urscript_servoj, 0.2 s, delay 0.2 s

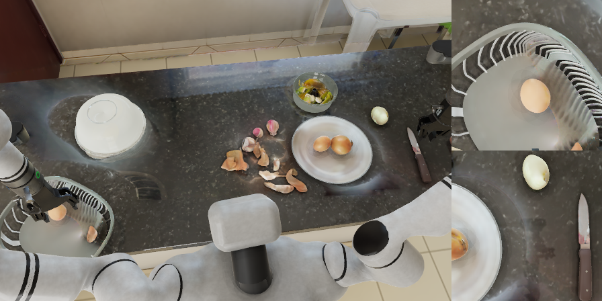R joints 65 21 -142 -45 -64 -111 171, 273 -478 163, 0 -1 -100, -12 -99 1, 20. L joints 41 2 51 90 43 87 -200, 217 405 115, 1 0 -100, 35 -94 0, 60. Camera -137 69 883, 52 -7 -85, -13 -99 0
servoj([1.1348, 0.3670, -2.4779, -0.7922, -1.1157, -1.9453, 2.9931]) # right
rq_move(174) # right
servoj([0.7104, 0.0357, 0.8884, 1.5761, 0.7518, 1.5178, -3.4837]) # left
rq_move(6) # left

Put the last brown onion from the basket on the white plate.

rq_move(172) # right
servoj([0.7541, 0.0945, 0.9214, 1.4772, 0.7050, 1.5179, -3.5289]) # left
rq_move(0) # left
